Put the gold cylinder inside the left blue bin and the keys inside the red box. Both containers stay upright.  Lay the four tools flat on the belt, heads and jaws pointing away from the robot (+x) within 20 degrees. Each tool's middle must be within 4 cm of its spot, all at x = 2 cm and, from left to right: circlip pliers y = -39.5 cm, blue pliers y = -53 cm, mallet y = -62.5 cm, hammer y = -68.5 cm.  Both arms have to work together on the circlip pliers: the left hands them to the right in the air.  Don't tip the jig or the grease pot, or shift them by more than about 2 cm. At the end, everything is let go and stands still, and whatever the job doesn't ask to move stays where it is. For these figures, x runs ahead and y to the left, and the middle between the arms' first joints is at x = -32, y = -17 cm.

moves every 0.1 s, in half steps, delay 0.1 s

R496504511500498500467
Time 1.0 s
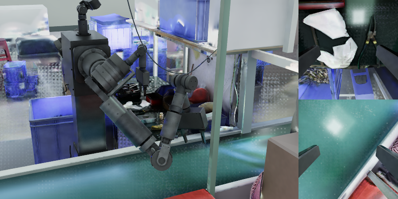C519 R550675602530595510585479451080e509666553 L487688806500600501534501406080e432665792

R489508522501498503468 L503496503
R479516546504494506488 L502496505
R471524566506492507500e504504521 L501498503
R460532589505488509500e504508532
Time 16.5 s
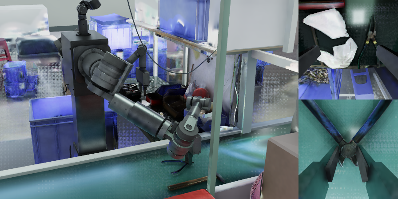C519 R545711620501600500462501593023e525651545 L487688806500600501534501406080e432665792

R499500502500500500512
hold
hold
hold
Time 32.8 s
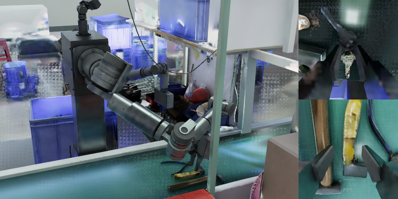C519 R547703594476596490462500593039e524648538 L519701737499600499547500412019e455654773

hold
hold
L498500514500506500490
L496498526500512500490
L492496557500524500490
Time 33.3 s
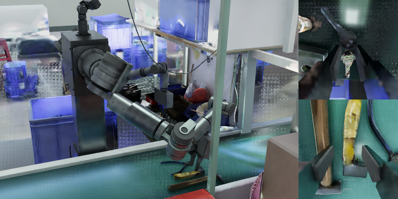C519 R547703594476596490462500593039e524648538 L519701739499600499544500410019e455653776

L488494584500536500490
L480492613503548499490
L475490628503560499490
L470492634503568499490
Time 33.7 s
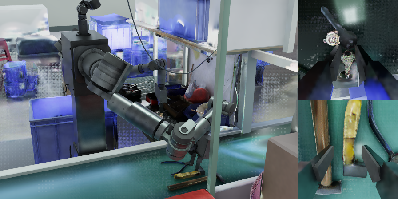C519 R547703594476596490462500593039e524648538 L515699757499600499511499401019e450651791

L469490632503572499490
L467490629502570501490
L467490629504570501490
L467490629503572499490e443462583
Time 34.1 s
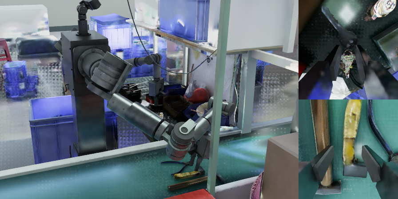C519 R547703594476596490462500593039e524648538 L509698782499600499454498411019e440644813

L469488630503572499490e440462575
L472492633502564501490
L477496637502560501490
L486498637502550501490
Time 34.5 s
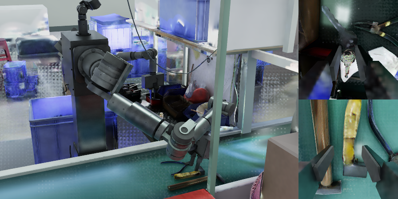C519 R547703594476596490462500593039e524648538 L504696808500600499413499451019e430635829

L495500631502542501490
L500502608503532499490
L502502587503520499490
L503502557500514500490
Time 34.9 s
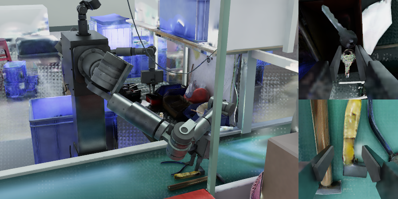C519 R547703594476596490462500593039e524648538 L503696831500600500402500478019e424627836

L502500533500508500490
L500498515
hold
Le504508495
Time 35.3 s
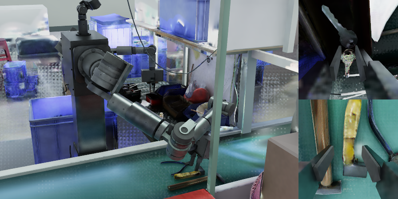C519 R547703594476596490462500593039e524648538 L503697839500600500401500486019e424625837

Le504508495
hold
hold
hold
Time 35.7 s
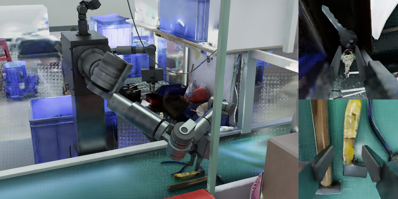C519 R547703594476596490462500593039e524648538 L504696840500600500401500485019e424626837

hold
L501510496499496502490
L500520494500494500490
L499538491500494500490
L498554495
L500550494
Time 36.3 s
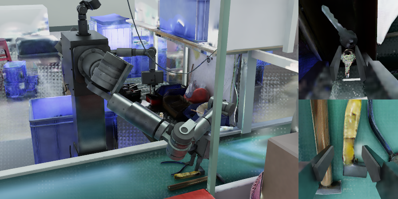C519 R547703594476596490462500593039e524648538 L504701839501600500402501482019e424628836

L495544496
L500500500500500500490
L500500500
hold
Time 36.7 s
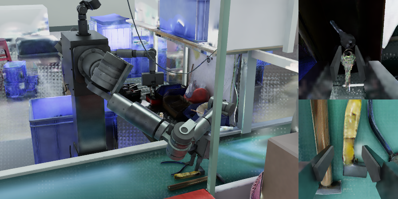C519 R547703594476596490462500593039e524648538 L504703838501600500402501481019e424629835

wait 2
L503500493494500498490
L504500484488500497490
L507500473480500496490
L512500464474498496490
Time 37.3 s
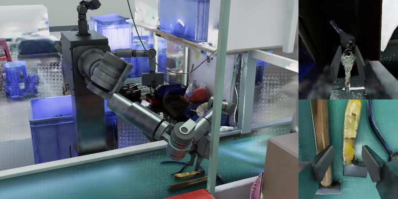C519 R547703594476596490462500593039e524648538 L504702837501600496402501481019e424629835

L508508475475498497490
L505516487478500496490
L500520494482500497490
L500520496486498498490
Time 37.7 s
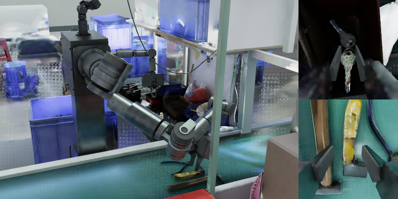C519 R547703594476596490462500593039e524648538 L506704832505597476402501481019e425630834

L499514497490498498490
L498508499494500500490
L500504500497500501514
L501502498500500500509
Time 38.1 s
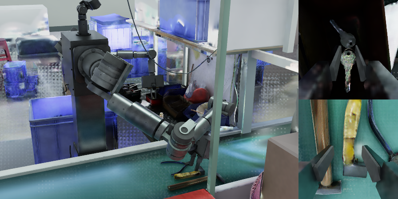C519 R547703594476596490462500593039e524648538 L506707831506595469402500481019e425631833

hold
hold
hold
hold
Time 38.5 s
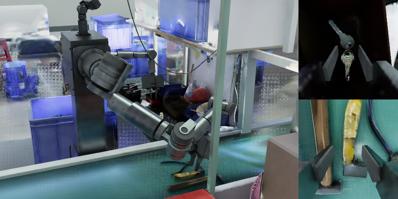C519 R547703594476596490462500593039e524648538 L506707831506595469402500481028e425631833

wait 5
L500486500
L500474500
L502450501500498500500
L503430499
L506444479501480498528
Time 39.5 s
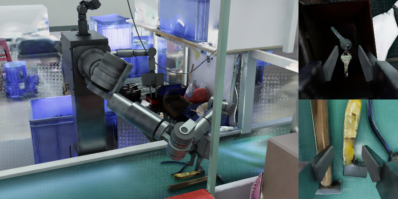C519 R547703594476596490462500593039e524648538 L506700830505595469402499480028e424630834

L509468461501462498528
L505492439499448497509
L505504422499436497500
L501510412498432499500
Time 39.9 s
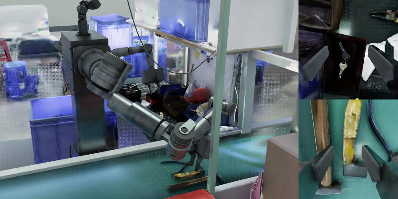C519 R547703594476596490462500593039e524648538 L509693822515595472412500452056e419632836

L503510406498430499500e480578459
L507510397498430499500e498586441
L511510386497428497500
L511508377497430497500
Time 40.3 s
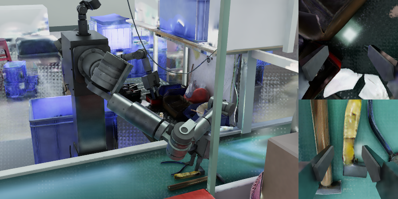C519 R547703594476596490462500593039e524648538 L510694805529595486454501411056e414646829

L512508369494432498500
L514510368497434497500
L515508366497436497500
L513514382496454499500
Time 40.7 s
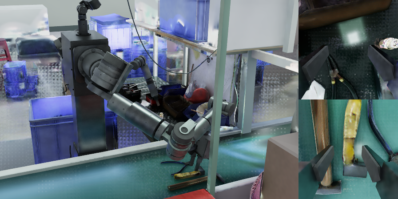C519 R547703594476596490462500593039e524648538 L513696779533594507517501401056e425663805

L512516399496472499500e534532393
L506514438498484499500
L504512458497494501500
L503506482
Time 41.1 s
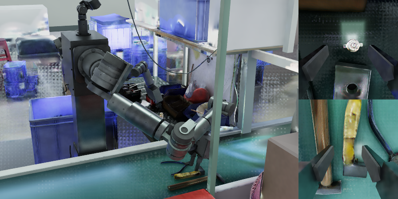C519 R547703594476596490462500593039e524648538 L515699762533594512536499407056e432669786

L500502494
hold
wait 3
L503512497500492500500
L507524492500484500500
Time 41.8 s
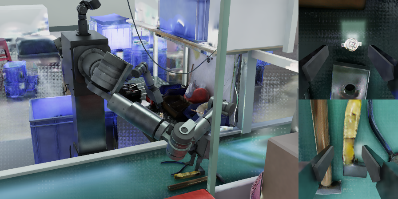C519 R547703594476596490462500593039e524648538 L515700761532594513539499408056e432670784

L509536493500488500500
L512542498500494500500
L506532502
L503520503e493508484
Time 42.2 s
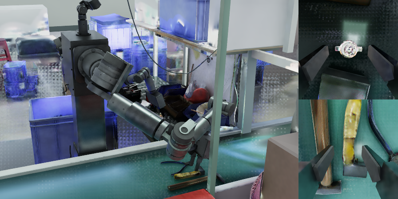C519 R547703594476596490462500593039e524648538 L517707760531594515545499411056e431671781

L504510501500500500460e495508485
L500504496499500502460
L498500499500500500462
L500500500500500500462
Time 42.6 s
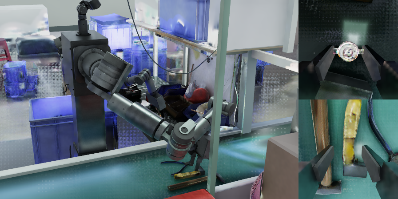C519 R547703594476596490462500593039e524648538 L518709760531594515546500411039e430672780

L500500500500500500462
L502490501
L500482500
L500464500
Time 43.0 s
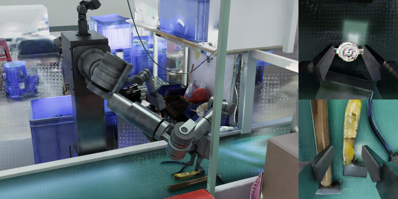C519 R547703594476596490462500593039e524648538 L517709760530594516546500411039e430672779

L503448499
L504458500
L504472500
L500486500
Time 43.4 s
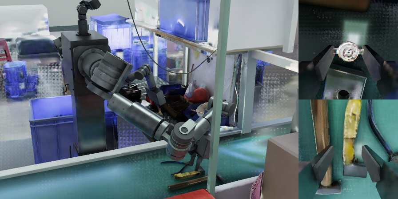C519 R547703594476596490462500593039e524648538 L517701761530594516546500411039e434670779

L501494498
hold
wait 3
L497498512
L495496524
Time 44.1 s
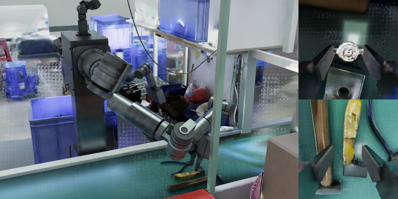C519 R547703594476596490462500593039e524648538 L517699760530594515546500411039e434670780

L491488550
L485484574
L479480599
L475476617
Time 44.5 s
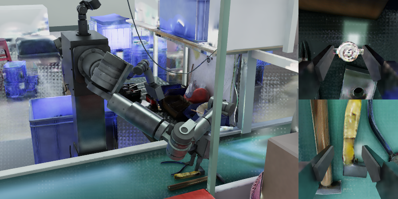C519 R547703594476596490462500593039e524648538 L515697772530594514545499411039e431669787

L473478627
L472480629502500501490
L470486628502504501490
L471490631503504499490e448486559
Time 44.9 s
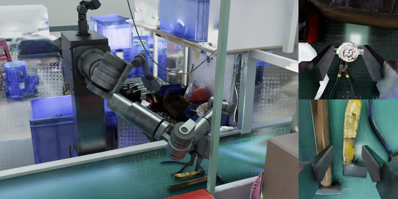C519 R547703594476596490462500593039e524648538 L509693797530594514543499410039e423666802

L483494633503504499490e458480552
L496498628500504500490
L528500619500502500490
L558500607502502501490
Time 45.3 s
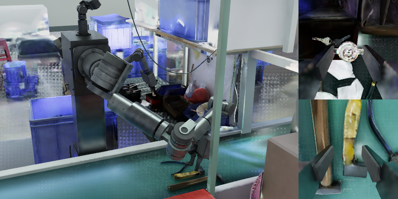C519 R547703594476596490462500593039e524648538 L508691823532594512538499408039e417660813

L573500581
L581500561
L566518539
L548534526
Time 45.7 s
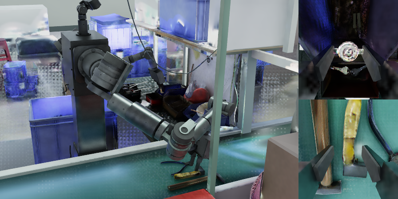C519 R547703594476596490462500593039e524648538 L523693840532594513538500407039e425651818

L523544512
L506544502
L500534500
L499520497
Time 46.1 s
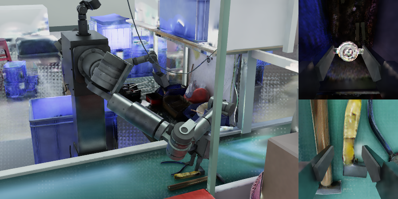C519 R547703594476596490462500593039e524648538 L528700842533594513538500408039e428650817

L498510499500500500514
L498504499500500500513
L500500500500500500508
hold
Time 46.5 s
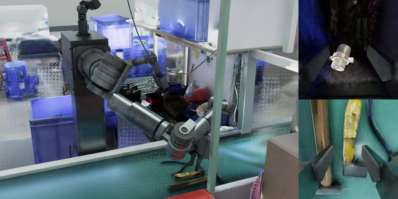C519 R547703594476596490462500593039e524648538 L528703842532594513538500408053e428651816

hold
hold
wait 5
L500490500
L500480500
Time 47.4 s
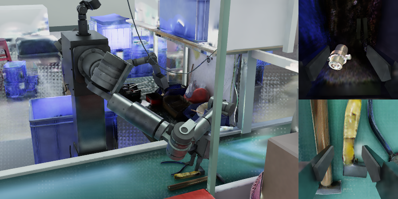C519 R547703594476596490462500593039e524648538 L528703842532594513538500408052e428651816

L494460498
L490444494
L466458482
L444476469
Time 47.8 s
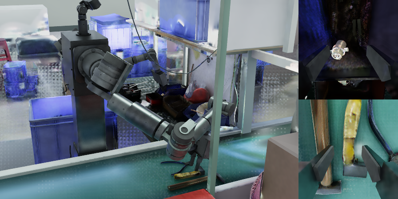C519 R547703594476596490462500593039e524648538 L526697840531594512537500407052e428650817

L421496449499498504500
L410502434497498507500
L423514413491498516504
L439522400488496525500
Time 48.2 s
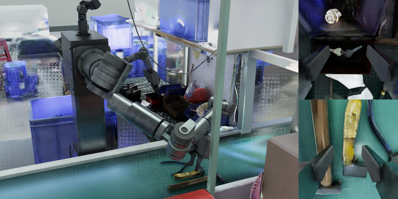C519 R547703594476596490462500593039e524648538 L511692830529595512539500408052e419656817

L452522390488496525500
L457522388488496523500e534528438
L461526394489496522500e526532435
L466530396489496517500
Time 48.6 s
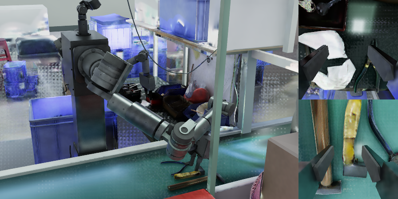C519 R547703594476596490462500593039e524648538 L497698807507600504544501410056e423662807

L470534419494498510500
L478536437496500505500
L484526459
L488516476
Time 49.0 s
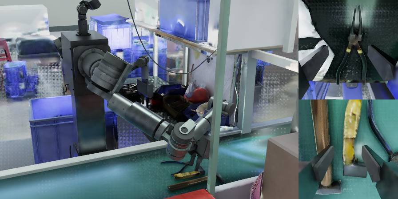C519 R547703594476596490462500593039e524648538 L491704791500600500545500411056e423668798

L495508491
L499504497
hold
hold
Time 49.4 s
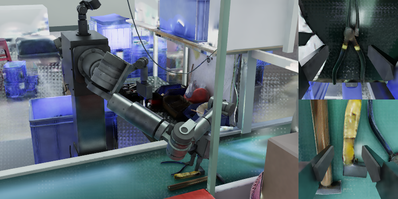C519 R547703594476596490462500593039e524648538 L490706789500600500545500411056e422669796

L501510496
L505520493500502500500
L502530494
L501536498
L498528499
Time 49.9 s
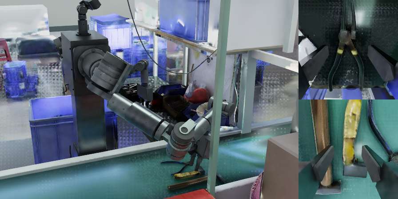C519 R547703594476596490462500593039e524648538 L491710788501600500545499411056e421670796

L498516499
L498508499499502502460
L498502499499502502460
L500500500500500500465
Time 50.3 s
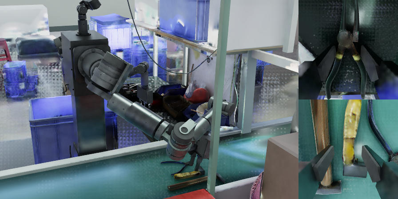C519 R547703594476596490462500593039e524648538 L491713788500600500544500410030e420671795

L502500501500500500476
L500500500500500500476
L500500500500500500476
L500490500
L500482500
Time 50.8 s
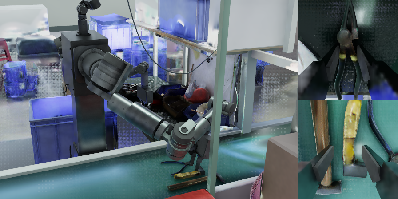C519 R547703594476596490462500593039e524648538 L491713788500600500544500410024e420671795

L502464501
L502450501
L504458500
L504472500
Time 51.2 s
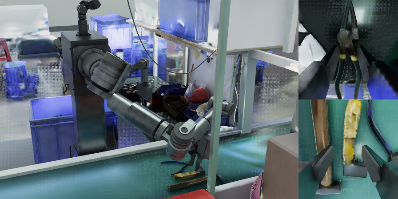C519 R547703594476596490462500593039e524648538 L490707788498600500544500410024e423669796

L502486501
L502496501
hold
hold
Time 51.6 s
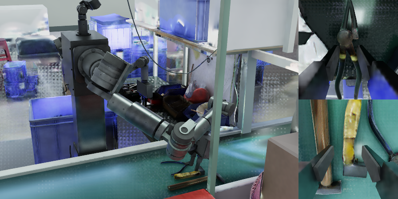C519 R547703594476596490462500593039e524648538 L490704788499600500544500410024e424668796

R495500513500506500531 L504498489500494500490
R490498526503512499531 L509498478500490500490
R476496555507526499511 L520496450500480500490
R464494578507540499500 L529492428500470500490
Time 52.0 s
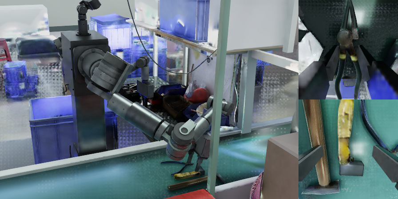C519 R546703596476597491467500594070e524649539 L491703786500600499547500412024e425669794

R453492602511550500500 L540490400498462499490
R446490618513558499500 L547490383498454499490
R442492623513562499500 L548492375498454499490
R441492625515562500500 L548492375498454499490e545486415
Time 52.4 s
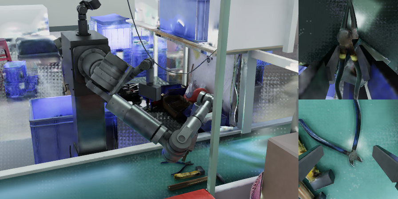C519 R538701617478597508507494600070e520656547 L499702768500600500573500431024e435670776

R441490625515562500500 L545494378498456499490e542480428
R441490625513562499500 L543496388500458500490
R443490626513560501500 L536496405498466499490
R446488629511558504500 L528496419498474499490e526480463
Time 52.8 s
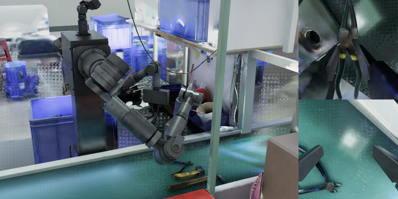C519 R526699646491596528561483578070e511668563 L509701741499600500594501465024e444666758

R450486631510558506500 L516498448500482500490e520482497
R451486633510558508500 L512498477500490500490
R453486634506558511500 L506500490
R454484637507558514500 L501500496e510492530
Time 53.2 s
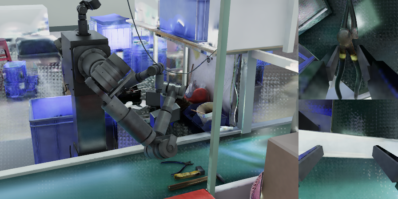C519 R518696673503593535591483538070e502674586 L513701731499600499597500477024e448663754

R459484634507554516500 Le511490543
R462486631506554517500 L502500512
R469486610504546517500 L500500504
R472486590503534514500 Le509490532
